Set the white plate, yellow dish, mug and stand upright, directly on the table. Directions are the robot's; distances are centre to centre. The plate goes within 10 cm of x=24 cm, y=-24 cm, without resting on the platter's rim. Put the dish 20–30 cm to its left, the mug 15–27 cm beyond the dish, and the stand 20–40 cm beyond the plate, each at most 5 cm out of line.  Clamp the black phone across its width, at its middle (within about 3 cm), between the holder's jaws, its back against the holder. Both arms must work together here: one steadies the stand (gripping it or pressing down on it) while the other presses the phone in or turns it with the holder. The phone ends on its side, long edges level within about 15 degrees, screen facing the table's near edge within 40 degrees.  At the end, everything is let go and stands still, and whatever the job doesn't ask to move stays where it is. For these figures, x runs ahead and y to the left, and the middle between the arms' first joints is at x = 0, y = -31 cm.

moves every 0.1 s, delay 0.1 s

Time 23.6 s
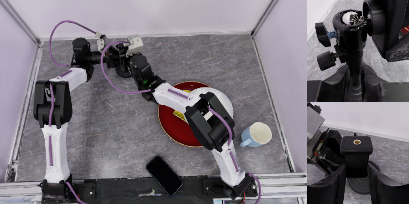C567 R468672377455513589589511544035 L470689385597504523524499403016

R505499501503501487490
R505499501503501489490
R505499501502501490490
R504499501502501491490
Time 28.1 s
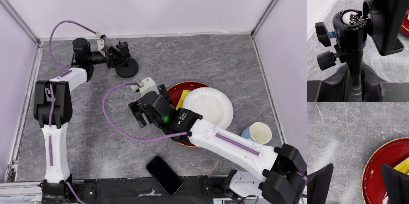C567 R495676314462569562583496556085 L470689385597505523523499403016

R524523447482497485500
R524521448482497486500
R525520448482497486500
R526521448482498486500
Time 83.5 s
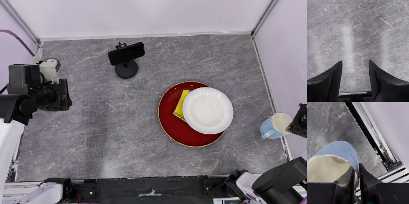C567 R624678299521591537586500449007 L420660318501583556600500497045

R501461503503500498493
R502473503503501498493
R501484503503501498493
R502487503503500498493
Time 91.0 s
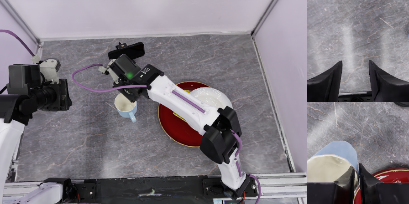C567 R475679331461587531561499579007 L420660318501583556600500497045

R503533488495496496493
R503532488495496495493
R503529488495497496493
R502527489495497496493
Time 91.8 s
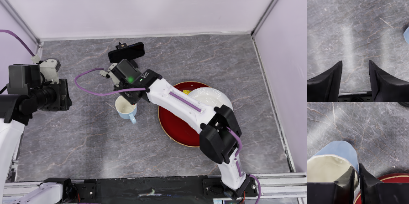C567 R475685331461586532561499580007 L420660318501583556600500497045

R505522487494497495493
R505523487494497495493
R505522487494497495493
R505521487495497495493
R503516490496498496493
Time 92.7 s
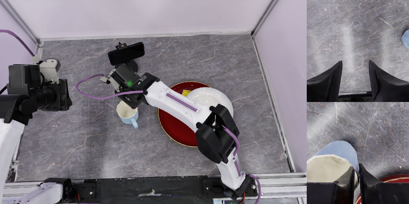C567 R475690328463589527558500582007 L420660318501583556600500497045

R503499500
R503499500
R503499500
R502499500
R503499500
R502499500
R502500500
hold
R501499499500501499539
R501500499500500499539
R501499500500501499533
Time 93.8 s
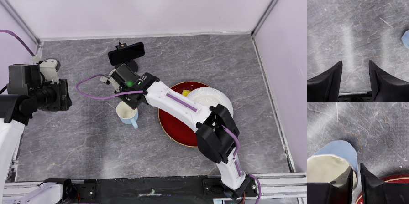C567 R476691327464590525558500582043 L420660318501583556600500497045

R500498502
R499498503
R499499503
R500500503
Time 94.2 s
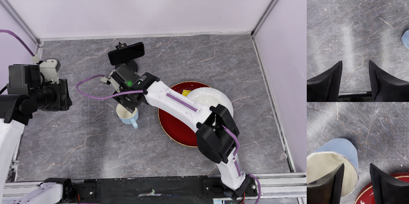C567 R476690327464590525558500582045 L420660318501583556600500497045

R500490503
R499480503
R500467502
R502462500
R514470490502500495485
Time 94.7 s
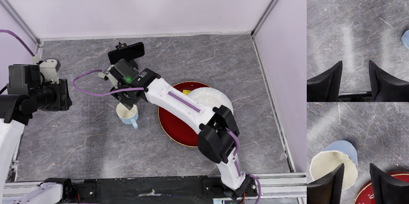C567 R474680329460587528558500581045 L420660318501583556600500497045

R525481482503499490485
R537497473506499485490
R542499468509498484500
R543500468513497484500
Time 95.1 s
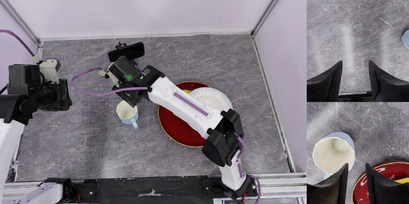C567 R482678323469590531558492581030 L420660318501583556600500497045

R540499474516497485500
R537500480518497486500 L510502502499503500500
R537502482518497486500 L519503503499507500500
R537502482518497486500 L532506505498511501500
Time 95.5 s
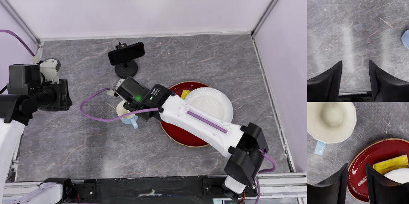C567 R494678313481589541553475581030 L422660318503583556600500495045

R538502482518498486500 L540508508497514501500
R538501482518498486500 L543509510496515501500
R539502482518498485500 L543506513497515501500
R540502482518499485500 L543501514499514501500
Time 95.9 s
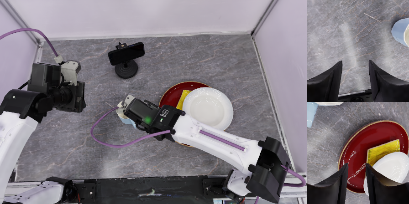C567 R505679306489585552546458578030 L434665318511586549598500479045

R541503482518499484500 L544497515501515501500
R542503482518499484500 L545498515501516501500
R543502482518500484500 L544499515500516501500
R543502481518500484500 L545500515500516501500
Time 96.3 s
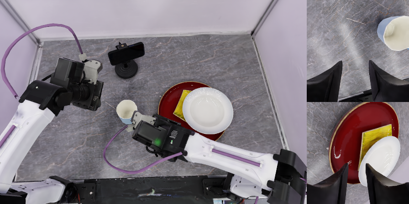C567 R516680299498577563536442573030 L448666321517588545593500464045

R544502480518501485500 L545501514499517501500
R547503479518501484500 L545504512499517500500
R549503479518502483500 L545507511499518500500
R550502479518502482500 L534519508499514500500
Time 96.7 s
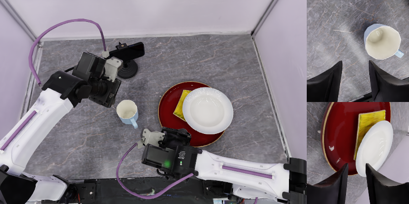C567 R526682292503568574527429565030 L460669325522589540587501451045

R551501479519502481500 L524527507500511499500
R553501479519502481500 L514521506501507499500
R553499480520502482500 L507515503501504499500
R543497489516502485500 L506508503501504499500
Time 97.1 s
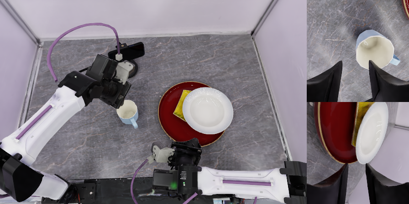C567 R537684284509557582518418555030 L465675326525589538584500445045

R539502499515502486500 L506505502500503500500
R535506507513501488500 L505505500499503500500
R532509509512500488500 L504505499499503500500
R524508512510499490500 L504505499499503500500
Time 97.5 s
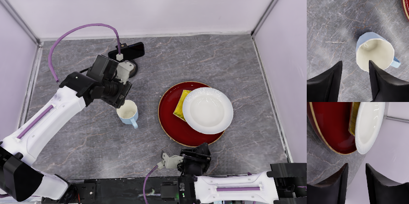C567 R546687283516549586512413547030 L466675327525589539583500444045

R514507514508498494500 L503504499
R509506514507498495500 L501503499
R508505514506497494500 L500502499
R506503512506496494500
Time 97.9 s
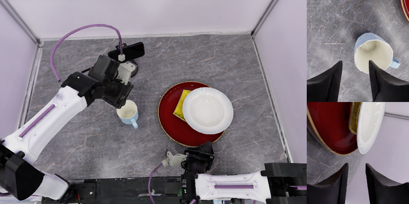C567 R548691285517547587512412545030 L466676327527589538582500443045

R507503512506496494500
R508502511505497494500
R508501511505497494500
R508499509505497494500
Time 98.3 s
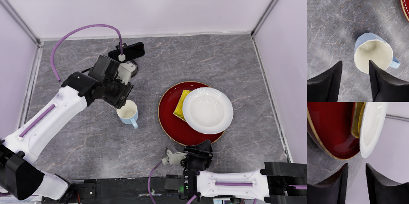C567 R548693287517546587512412545030 L466676327527589538582500442045

R508497507505497493500
R509496505505497493500
R510496504505498493500
R511496504505498493500
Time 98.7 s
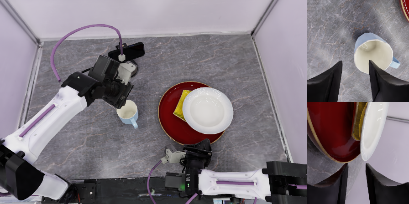C567 R547693288515546587512412545030 L466676327527589538582500442045

R511495504505499493500
R509496504504499494500
R505496503503499496500
R504497501502499497500
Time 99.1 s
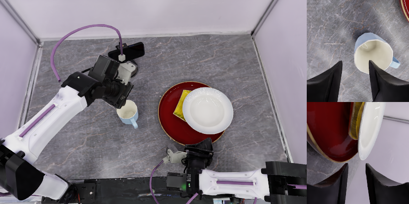C567 R550693289517542589507409542030 L466676327527589538582500442045

R502499500
hold
hold
hold
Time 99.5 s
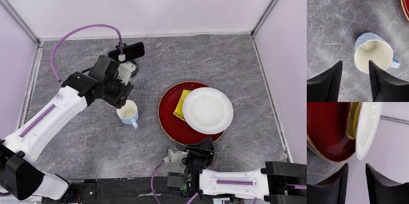C567 R550692289517541590506409540030 L466676327527589538582500442045

hold
L499508500
L500516500
L500523501
L502522504
L504518508503500498500
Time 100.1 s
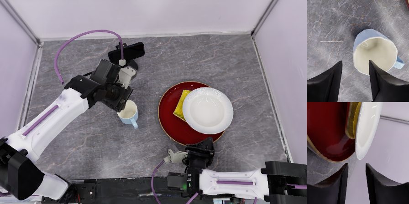C567 R550692289517541590506409540030 L465683324525591534582499442045

L505510509504500498500
L506507510504500498500
L505506509504500498500
L504507508504500498500
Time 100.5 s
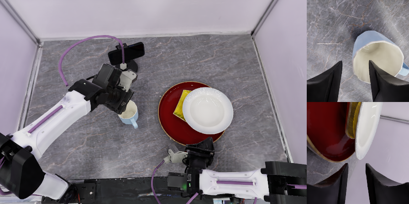C567 R550692289517541590506409540030 L466686325525590535582500442045

L503508507503500498500
L504508507503500499500
L504507508503500498500
L504506507503500499500
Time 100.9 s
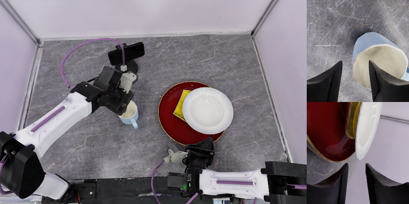C567 R550692289517541590506409540030 L466690325525590535582500442045

L503503506503500499500
L503500507503500499500
L503499507503500499500
L503499506
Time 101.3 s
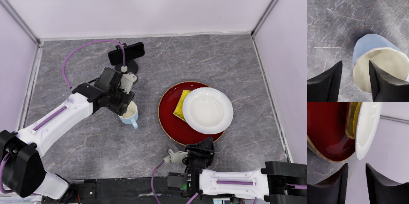C567 R550692289517541590506409540030 L466691325525590536582500442045

L503499505
L502499505
L501499503
L501499502
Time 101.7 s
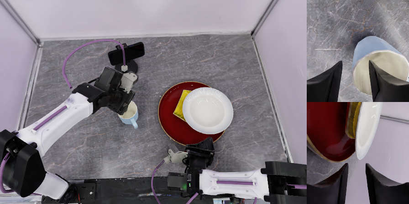C567 R550692289517541590506409541030 L466691326526589537582500442045

hold
hold
L500499500500500500460
L500499500500500500460
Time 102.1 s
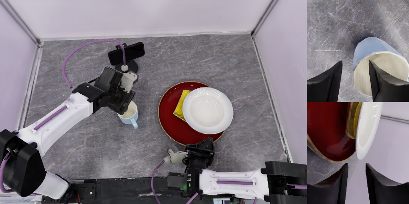C567 R550692289517541590506409541030 L466691326526589537582500442032

L500499500500500500468
L500499500500500500493
L500499500500500500493
L500499500500500500493
L500492500
L500485500
L500475500
L500465500
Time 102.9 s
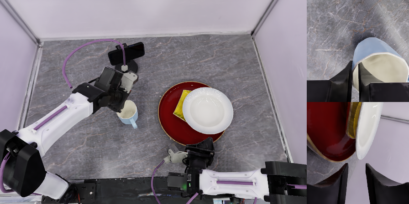C567 R550692289517541590506409541030 L466690326525590536582500443008

L503456503
L504451505503500497493
L504460504503500497493
L503471502503500497493
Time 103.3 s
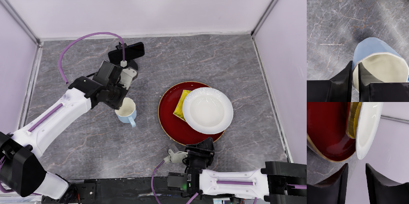C567 R550692289517541590506409541030 L466682327524590536582501443008

L502480500502500497493
L502482501503500497493
L504481503503500497493
L504481504504500496493
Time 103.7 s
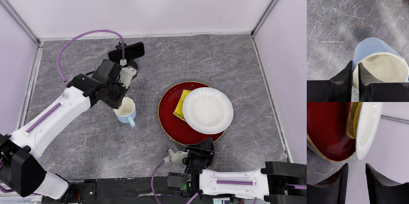C567 R550692289517541590506409541030 L465682325523591534582500443008

L505481504504500496493
L504484504504500496493
L503488502503500497493
L502490501503500497493
